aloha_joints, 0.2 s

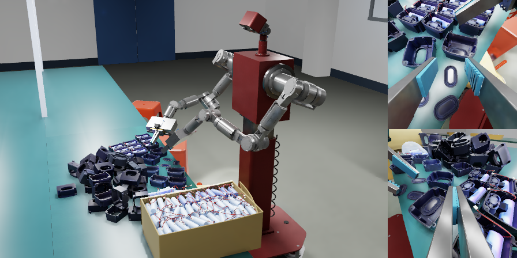R joints 117 -63 55 71 -90 33 -62, 487 -210 63, 60 69 -41, 76 -65 1, 0. L joints -111 -111 155 -78 1 62 -18, 440 -108 59, 42 -56 -71, -80 -60 0, 42. Camera 943 1681 840, -32 -88 -34, -94 34 0
[-1.945, -1.932, 2.714, -1.360, 0.024, 1.082, -0.311, 0.56, 2.048, -1.106, 0.959, 1.246, -1.563, 0.569, -1.084, 0.00]

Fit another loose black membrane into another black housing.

[-1.946, -1.934, 2.713, -1.350, 0.027, 1.079, -0.313, 0.57, 2.048, -1.106, 0.959, 1.246, -1.563, 0.569, -1.084, 0.00]
